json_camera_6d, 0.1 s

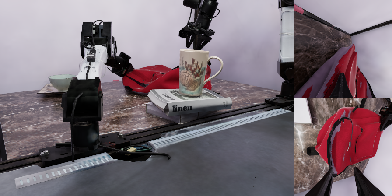R 194 -211 1088, -28 84 47, -63 -53 57, 49. L -70 -142 1266, 58 16 80, 48 -86 -18, 0. Camera 269, -1 -97 -25
{"right": {"position": [0.194, -0.211, 1.088], "rotation": [-0.724, 0.136, -0.676, -0.631, -0.526, 0.570], "gripper": 0.049}, "left": {"position": [-0.070, -0.142, 1.266], "rotation": [-0.655, -0.490, 0.576, 0.483, -0.857, -0.179], "gripper": 0.000}}

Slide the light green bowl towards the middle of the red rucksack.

{"right": {"position": [0.191, -0.182, 1.087], "rotation": [-0.718, 0.137, -0.683, -0.627, -0.555, 0.547], "gripper": 0.050}, "left": {"position": [-0.072, -0.137, 1.266], "rotation": [-0.661, -0.479, 0.577, 0.487, -0.859, -0.154], "gripper": 0.000}}
